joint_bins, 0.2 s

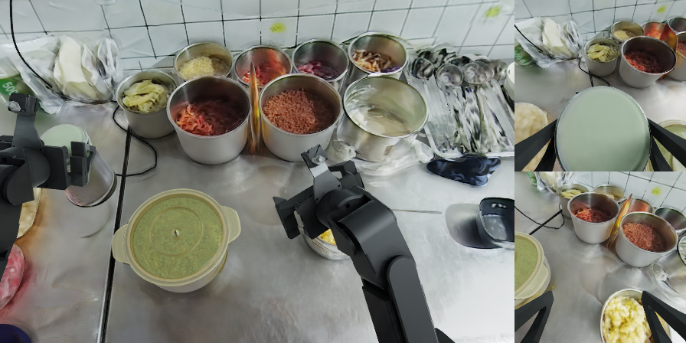R joints -14 4 15 -116 -10 10 71, 447 -75 224, 76 34 -56, 46 -88 9, 99. L joints 26 -43 -15 104 46 10 -62, 522 318 270, 78 -16 -60, -19 -98 1, 85. Camera 106 28 790, 56 -4 -83, -7 -100 0

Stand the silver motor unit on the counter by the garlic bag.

118 123 137 137 122 134 139 253 126 129 128 113 125 125 140 114
